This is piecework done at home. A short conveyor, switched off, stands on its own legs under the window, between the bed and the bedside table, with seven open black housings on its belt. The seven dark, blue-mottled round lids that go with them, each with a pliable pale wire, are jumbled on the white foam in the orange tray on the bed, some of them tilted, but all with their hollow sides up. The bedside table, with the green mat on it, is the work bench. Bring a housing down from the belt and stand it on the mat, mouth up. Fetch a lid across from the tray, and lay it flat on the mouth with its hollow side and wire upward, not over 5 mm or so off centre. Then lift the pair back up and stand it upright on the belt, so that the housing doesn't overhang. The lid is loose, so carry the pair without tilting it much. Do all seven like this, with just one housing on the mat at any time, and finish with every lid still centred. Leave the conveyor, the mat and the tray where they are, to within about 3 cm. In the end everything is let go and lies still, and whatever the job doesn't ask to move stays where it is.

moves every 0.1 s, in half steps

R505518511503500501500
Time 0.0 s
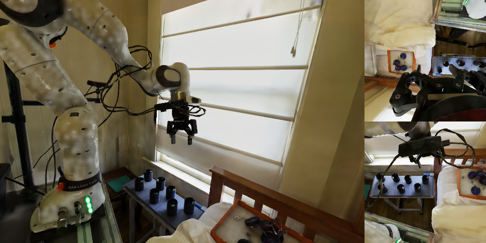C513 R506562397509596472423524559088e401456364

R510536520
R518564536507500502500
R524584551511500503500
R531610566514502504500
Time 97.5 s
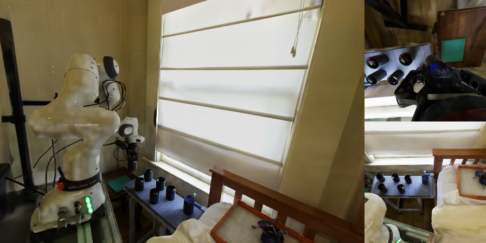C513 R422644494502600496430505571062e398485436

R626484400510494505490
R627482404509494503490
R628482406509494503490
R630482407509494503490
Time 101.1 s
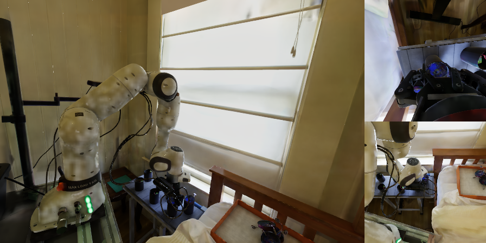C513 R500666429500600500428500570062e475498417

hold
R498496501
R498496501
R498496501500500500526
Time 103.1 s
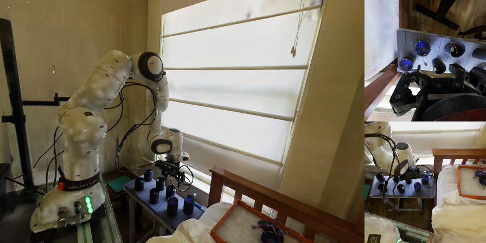C513 R497645447501600502411500546088e457481419

R481510588495444504500
R494528561495450504500
R500546540494456502500
R502552520494470502500
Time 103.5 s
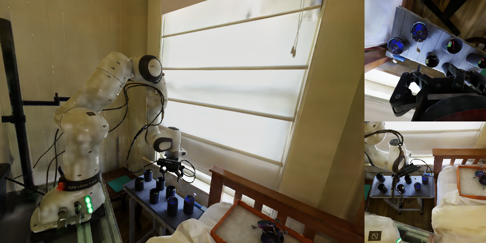C513 R495647457501600502402501522088e455484423

R501554510495482504500
R500540508497490503500
R502526506
R504514505
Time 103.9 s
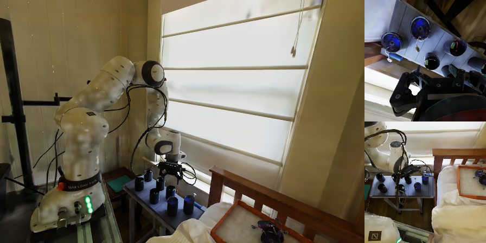C513 R495652458500600500401500516088e457488426

R505508503
R505504503
R503504501
R503506501
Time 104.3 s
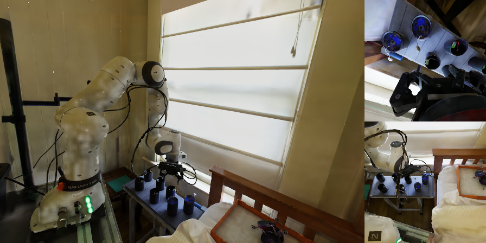C513 R495652458500600500401500516088e457488426

R500506500
R498504501
hold
hold
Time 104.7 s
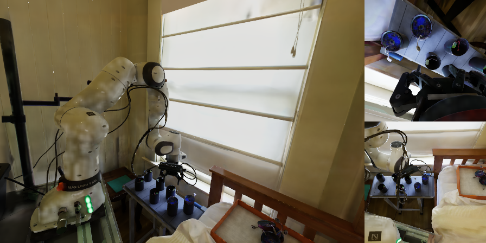C513 R495653458500600500401500515088e458489427

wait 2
R497516499
R498534501
R498552501498500501494
R501564502499500498494
R503564503
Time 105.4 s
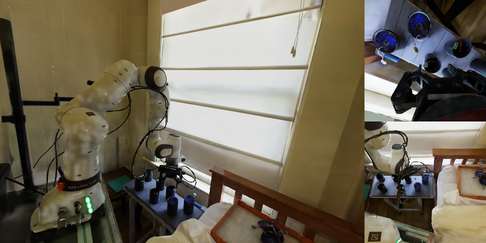C513 R494659458498600499401499515082e460493429

R506558505
R508542504
R510530505
R510516505
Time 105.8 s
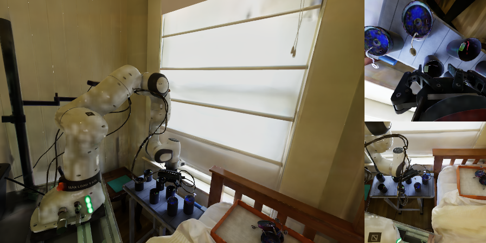C513 R494666458498600499401499515082e462499431

R508508506
R508502504
R506500505
R505500503
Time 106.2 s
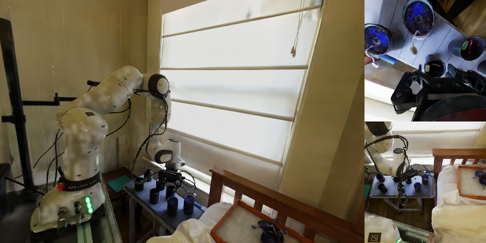C513 R495666459500600499401500515082e462500431

hold
R499502498500502500460
R499500498500502500460
R499500498500502500460
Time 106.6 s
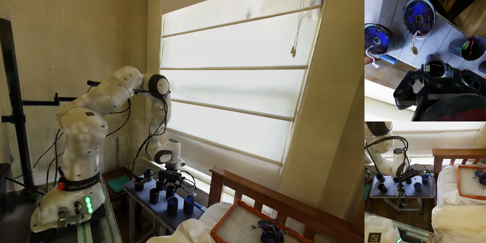C513 R495666459500600500401500515066e462500431

R500500500500502500460
R498500501500502500460
R498500501500502500460
R498480501500502500460
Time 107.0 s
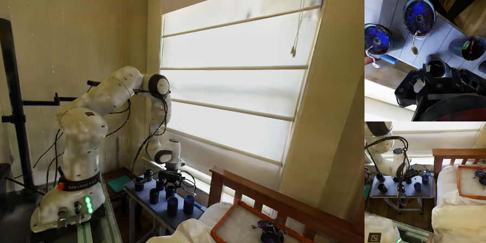C513 R495666459500600500401500515062e462500431

R498460501
R497426499
R497392497
R484354497
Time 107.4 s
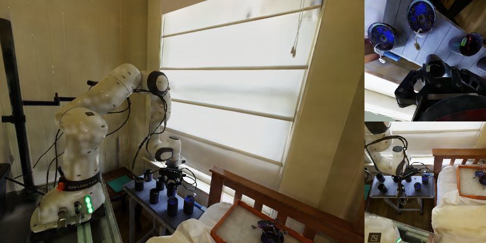C513 R497660461501600502401501516062e460495429

R473326494
R424344518495500504490
R379370542495500504490
R337420562495502504490
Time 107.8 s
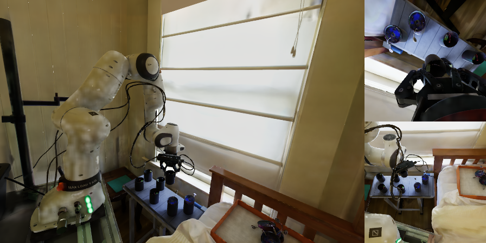C513 R489641467501600502401501516062e449481425

R321458571495506504490
R323484570495512504490
R334494571494520502490
R345498574494526502490
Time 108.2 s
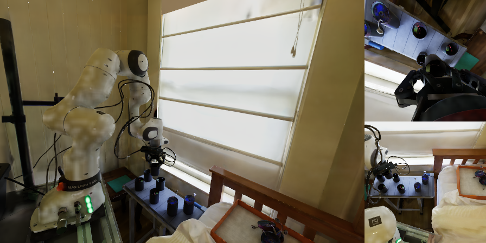C513 R462639481500600502402500521062e434478429

R348500577494528502490
R352504584494528502490
R354506590496530501490
R353510594496530499490
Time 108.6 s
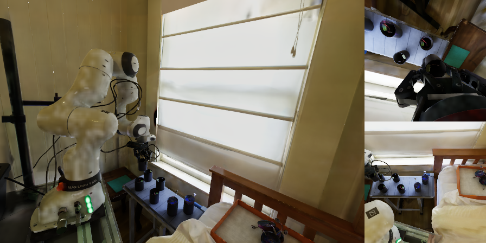C513 R437639494500600502406499534062e420479433

R354512596494530500490
R353512599494530500490
R353512600494530500490
R355522600496530499490
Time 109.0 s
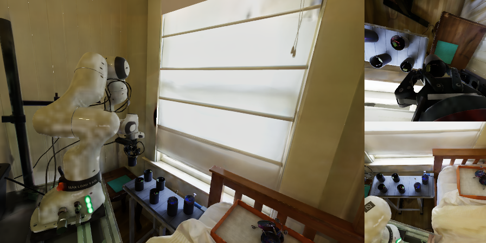C513 R414640509499600502412499547062e407485438

R355532600496528499490
R367568592496528499490
R378600586494528500490
R412638567493522498490
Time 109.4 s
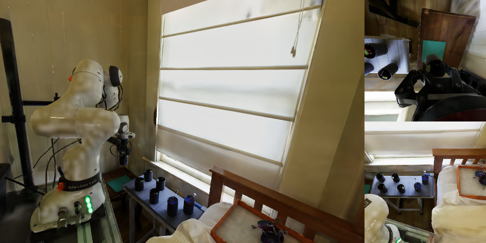C513 R393648521499600502419498558062e396497443

R437666553495516497490
R463672537496510499490
R477666528498506501490
R485642526
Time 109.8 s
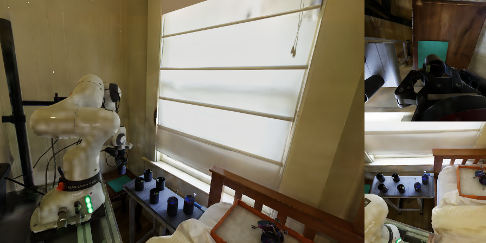C513 R388672523501600499421502562062e392518451

R487618525
R487590525
R487572525
R486554523
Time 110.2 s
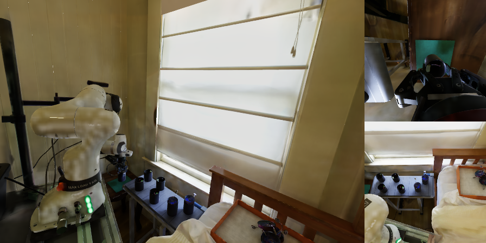C513 R389687524501600499422501562062e392532453

R486546521
R486536517
R486530515
R487524512
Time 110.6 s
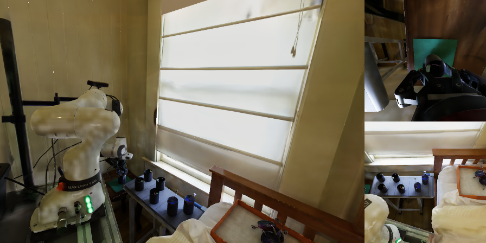C513 R388693525501600500422501563062e393538453

R487518512
R489514512
R488512510
R488508510
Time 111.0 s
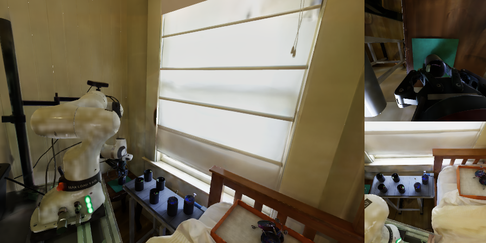C513 R388695525501600500422501563062e393541453

R488504508
R490500507
R490500507
R490500507499502503524
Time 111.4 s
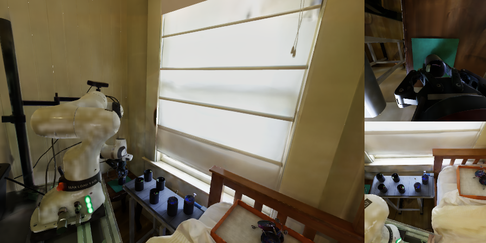C513 R388696526501600500422500563062e393541453

R490500507499502503524
R489500505499500503524
R492500500496500501516
R495502497496500501508
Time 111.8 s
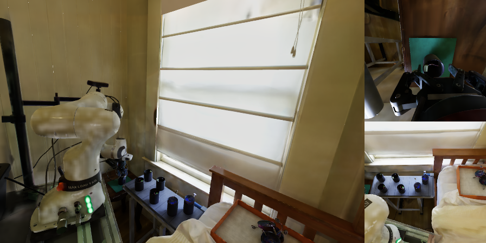C513 R387696527500600501422500563086e393542453

R499500496
R501500496
R501500496
hold
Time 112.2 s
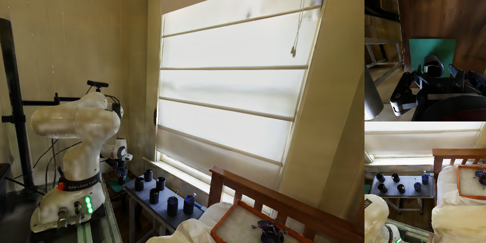C513 R387696526500600500423500564086e393542453

hold
hold
hold
hold
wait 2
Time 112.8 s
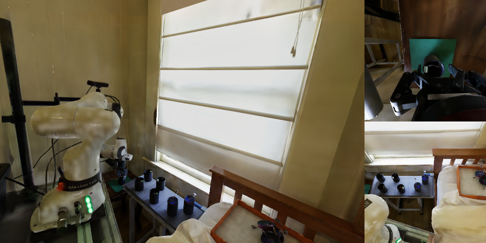C513 R387696526499600500422500563086e393542453

hold
R502478499
R502456499
R502420499
R503388495
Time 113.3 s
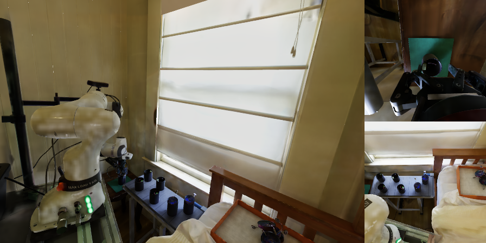C513 R386692528499600501422499563086e393538453

R508350485
R511324474
R529308451
R543300430
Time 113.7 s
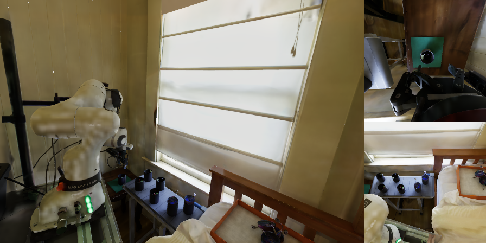C513 R387670531499600502423498563086e393520451

R573318398495500497500
R594336372495500497500
R614370349
R626398339
